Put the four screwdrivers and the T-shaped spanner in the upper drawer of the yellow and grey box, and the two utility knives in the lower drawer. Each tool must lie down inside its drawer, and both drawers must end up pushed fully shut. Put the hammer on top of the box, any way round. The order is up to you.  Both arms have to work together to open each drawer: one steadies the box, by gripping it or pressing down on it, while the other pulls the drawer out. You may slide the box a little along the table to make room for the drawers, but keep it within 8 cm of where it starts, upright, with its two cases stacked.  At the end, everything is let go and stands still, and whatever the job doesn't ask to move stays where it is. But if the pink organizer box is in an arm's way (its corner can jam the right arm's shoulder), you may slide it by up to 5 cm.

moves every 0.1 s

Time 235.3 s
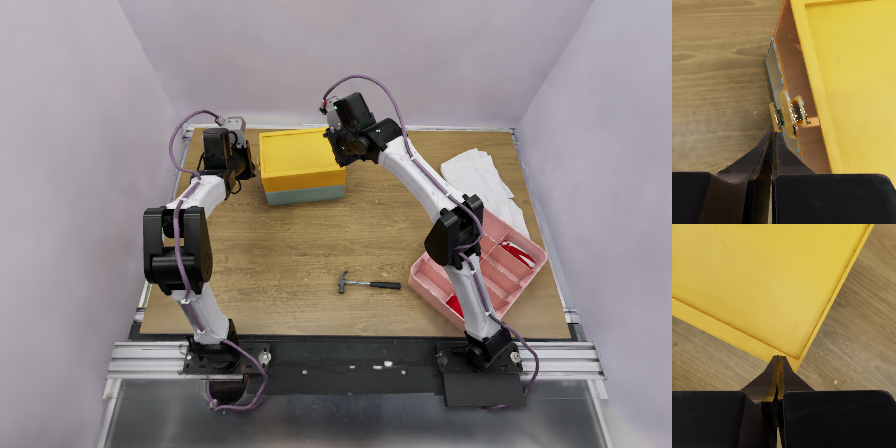C561 R504694409461573557583501555000 L445710411521556580598482487000

R483449526519500512500 L484495496
R483451526518500512500 L486496498
R483451527519500512500 L488498498
R483452527519500512500 L488499499
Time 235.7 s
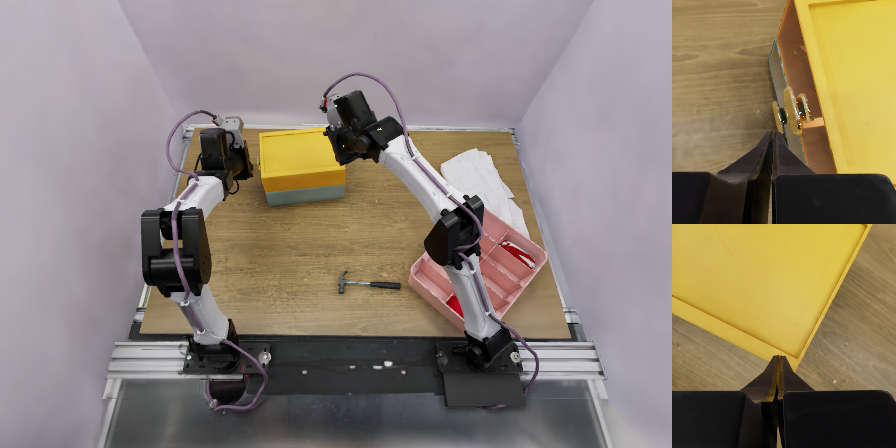C561 R504693409461572557583501555000 L444709411521555581598482487000

R483456526518500512500 L488499499
R483456526518500511500 L488498499
R484457527518500511500 L489498499
R484459525517500511500 L493498499
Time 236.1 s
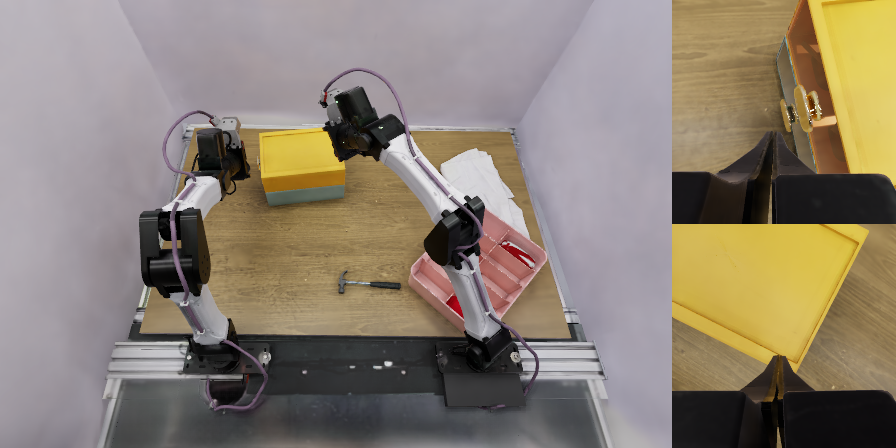C561 R503688411459568561583501555000 L441709411520556581598484488000

R487471522514500509500 L497499500
R489481517510500507500
R491485514509500505500
R493488511507500504500
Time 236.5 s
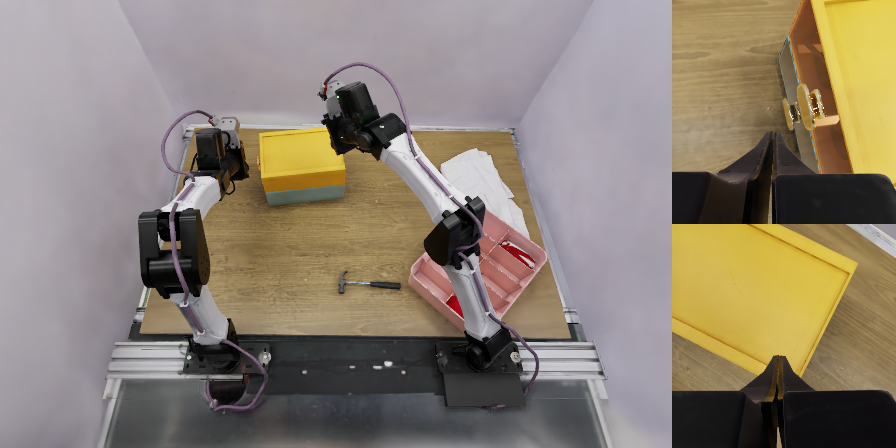C561 R501684414456562565583501555000 L441709410519556581598484487000

R494491508505500503500
R497495505503500502500
R499498503
hold
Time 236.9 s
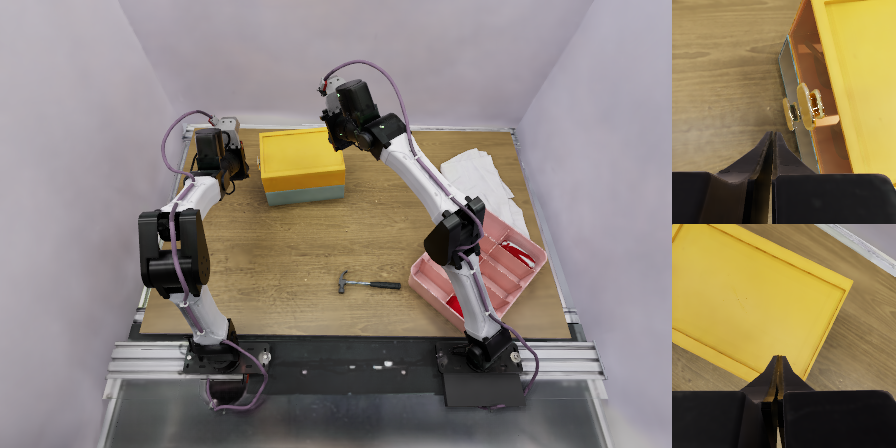C561 R500681416454558567583502555000 L441709410519556581598484487000

hold
R500502499
R500502499
R500502499
R500501499
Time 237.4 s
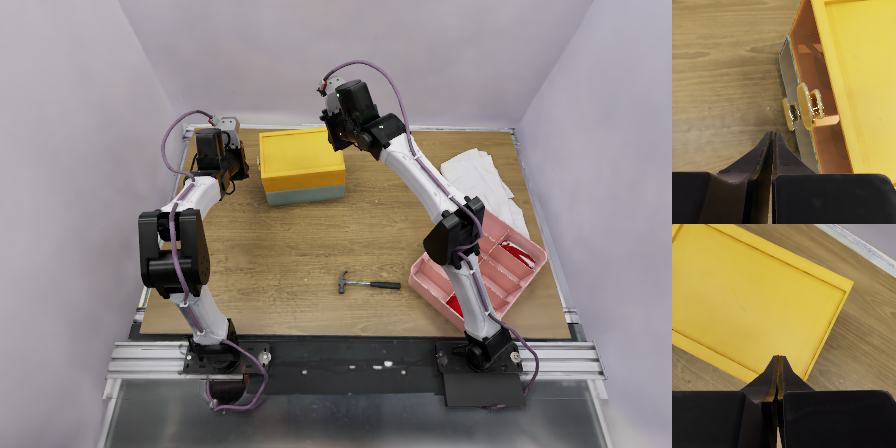C561 R500682416454558567583502555000 L441709410519556581598484487000

hold
R501500498
R501501498
R501502498
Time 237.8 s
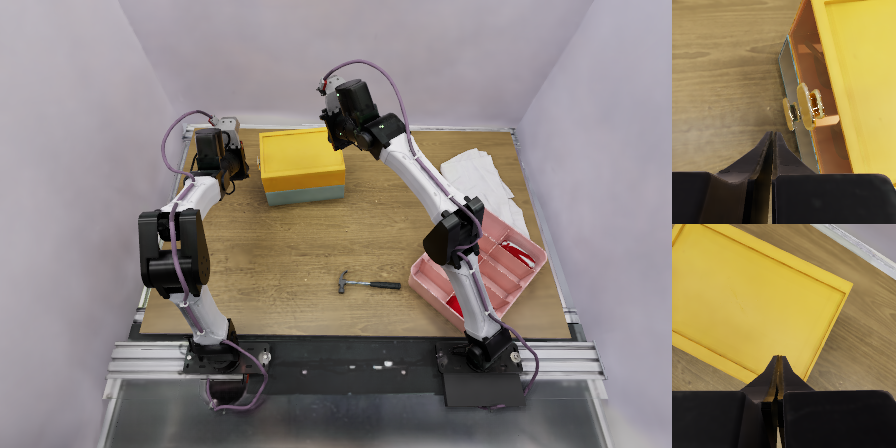C561 R500681416454558568583502555000 L441709410519556581598484487000

R501502498
R501501498
hold
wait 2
R500500499500500500540 L501500491500504501537
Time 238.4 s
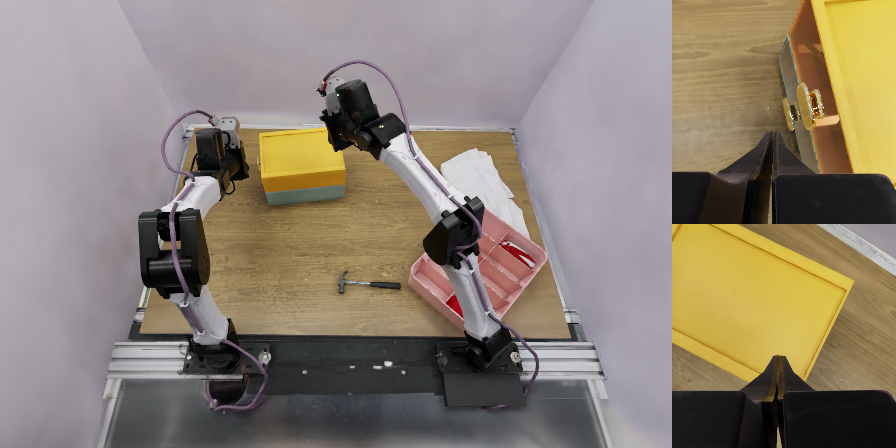C561 R500682416454558567583502556003 L441709410519556581598484487002

R500500499500500500540 L503501482500508502537
R508498496500502500540 L506502459500516504532
R516496493500503500513 L510503438500524506500
R534488484501507500509 L515502424500531507500
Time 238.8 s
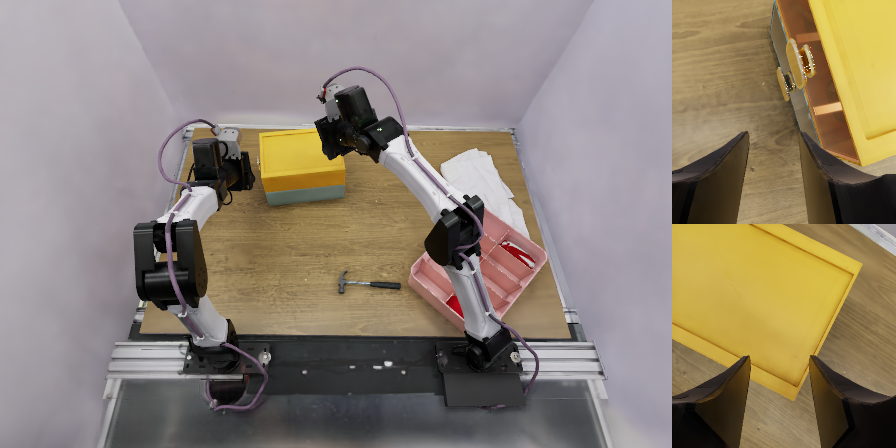C561 R501689413456564563583502556048 L441710400526558578597488477037

R548466479505510503500 L521501420500535507500
R561446478509513505500 L530506420499537507500
R568434482512516507500 L537514419497537507500
R569439484512517506500 L545519421496538507500
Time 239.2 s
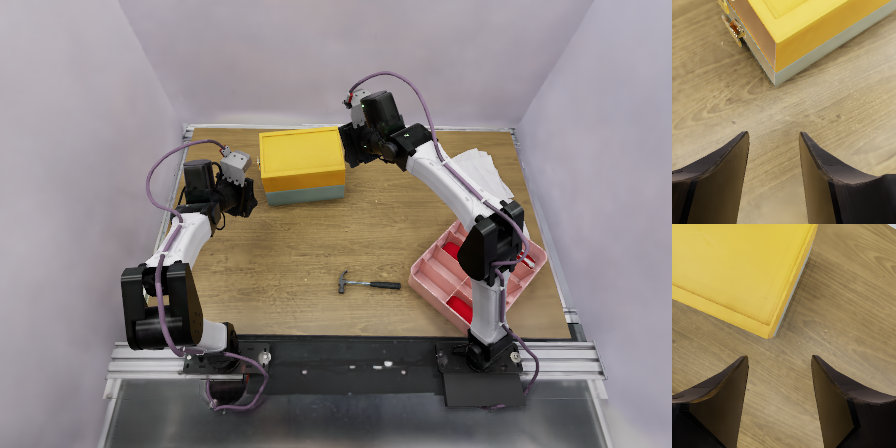C561 R518681404462563567588502548050 L446708379542559569587497450037

R568454482509517504500 L551521424495539507500
R567468479505517502500 L561521429495542507500
R567475477504516501500 L564522432494543508500
R568475475503516501500 L567523436494542508500
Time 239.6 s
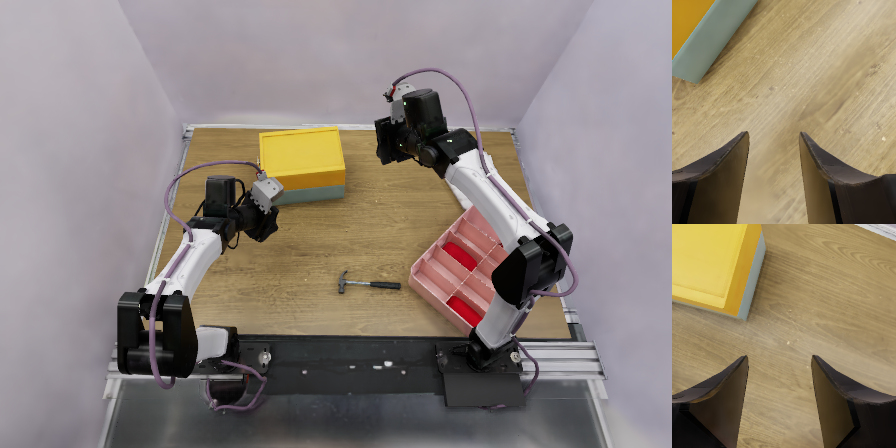C561 R538672398470560574593502536050 L463710364559564550562504422037

R569475472503516500500 L568523439494540508500
R569474471502517500500 L567523442494537507500
R569477469501516500500 L565523446494534508500
R569481468500516500500 L563524450493532509500
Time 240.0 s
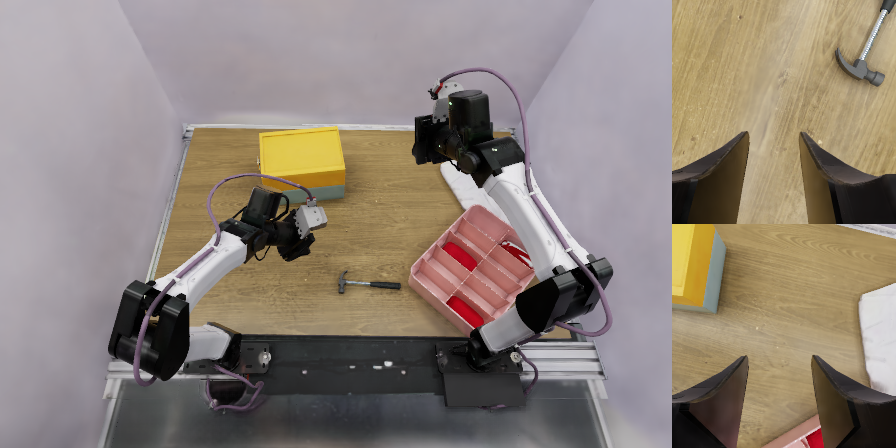C561 R558663392480557580597502522050 L485714349569569522527505404037

R569484467499516499500 L562522455495531510500
R566486466498514499500 L562515461497530509500
R563486466498513499500 L561512463499529508500
R550491471497510499500 L547511469498523507500
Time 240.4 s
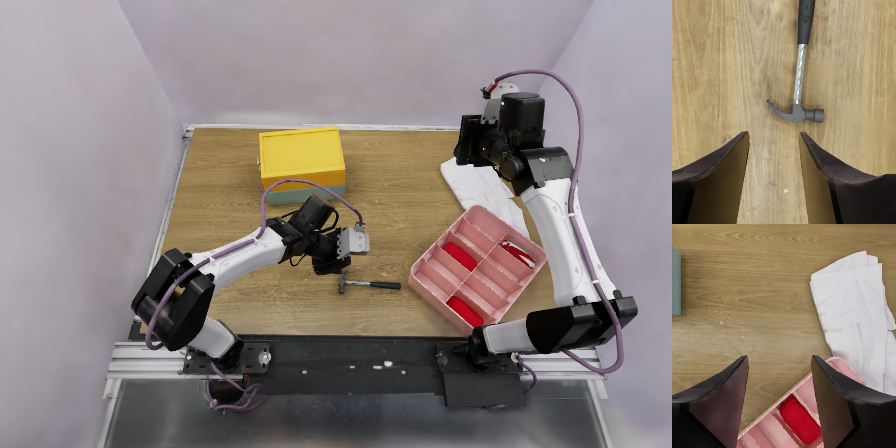C561 R580657384495556583600502505050 L506718339567574499495503400037

R537495476497506499500 L534511475498518507500
R518499485497502499500 L515509485498510506500
R507500491 L505507491498506504500
R502498495 L498506493498503503500
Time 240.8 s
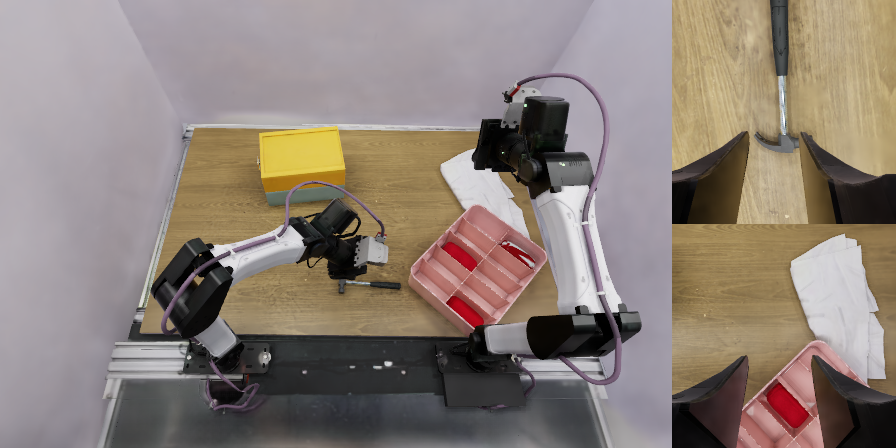C561 R587657380498558581600502500050 L513719336564576493485504401037

R501497496 L497506494498503503500
R502496497 L497506494497502503500
R502495497 L497506494497502503500
R502495497 L498505494497502503500
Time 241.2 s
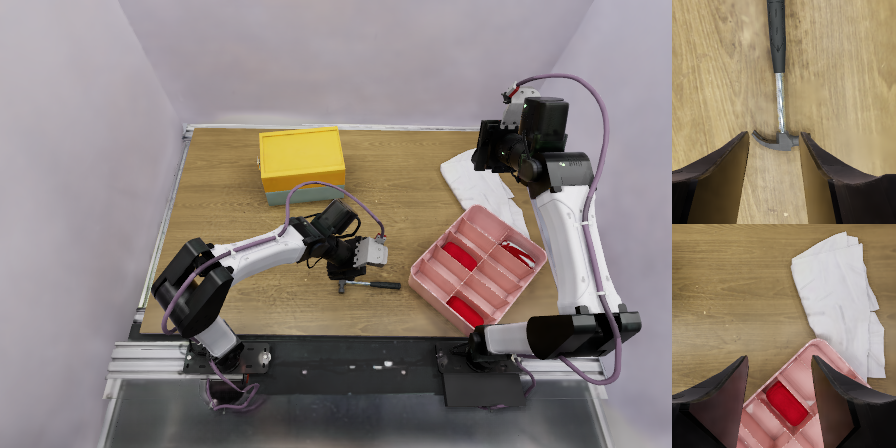C561 R587657380498559581600502501050 L512719336563577492484502401037

R502495498 L500504495498502502500
R502495499 L501501497
R501496500 L502499498
R500498500 L501499499
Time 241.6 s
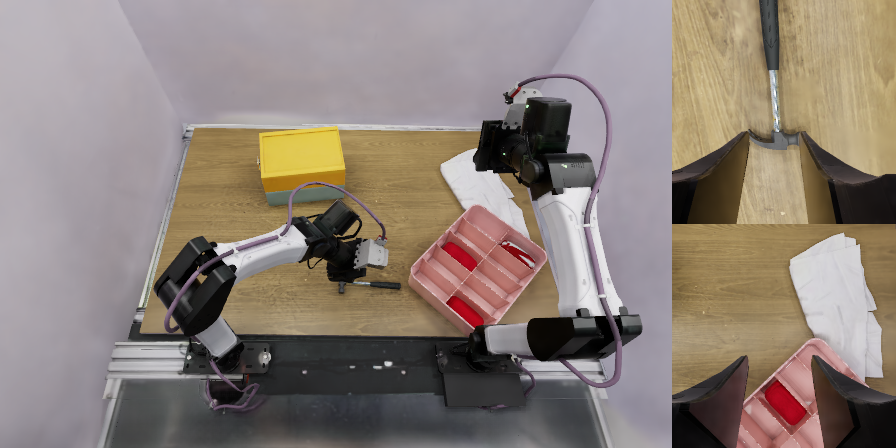C561 R587656379498558581600502501050 L512720335562578490483501402037

hold
hold
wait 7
L502514500500498499500
L503525501500496499500
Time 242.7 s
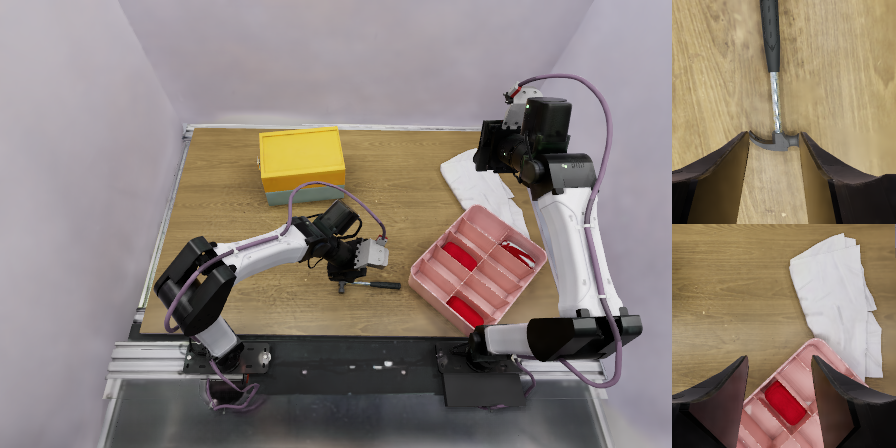C561 R587656379498558581600502501050 L513720335563577490482502402037

L502534501500495500500
L500538500498494501500
L500532502499494501500
L500524504501494500500
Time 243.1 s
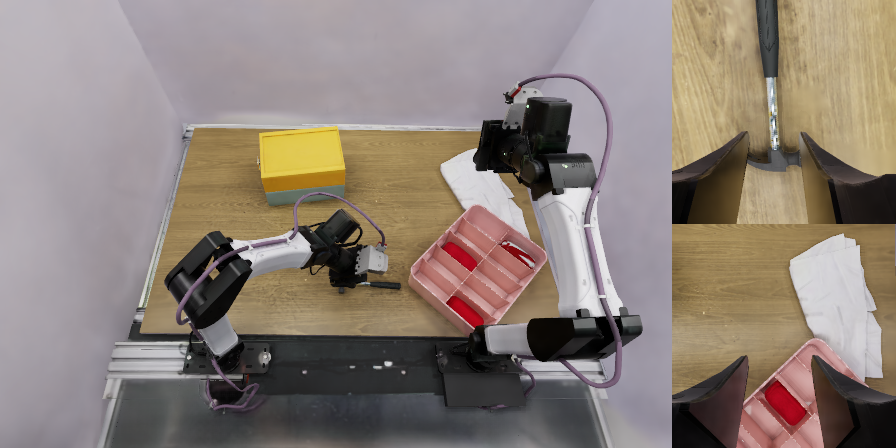C561 R587656379498558581600502501050 L514729335563577490484500401037

L500520503501495500500
L498518503501495501500
L497518502501496502500
L496519502500496503500
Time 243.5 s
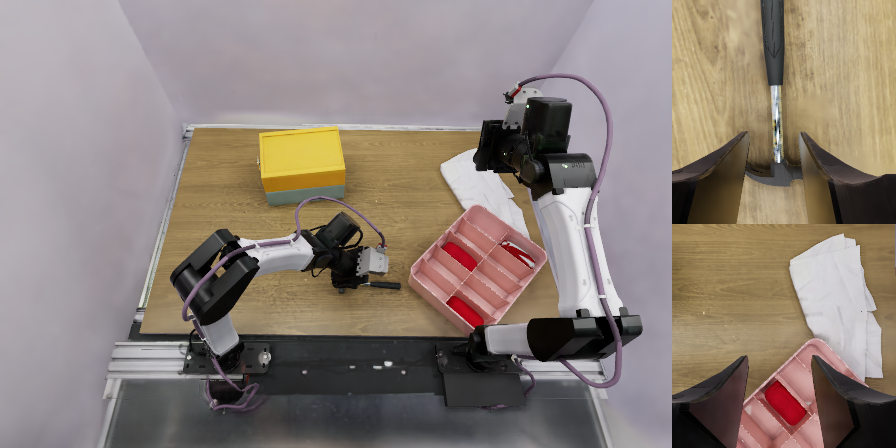C561 R587656379498558581600502501050 L515732335565576491485501401037

L494519501500496503500
L494520501500496503500
L493517500500496503500
L493513500501496503500
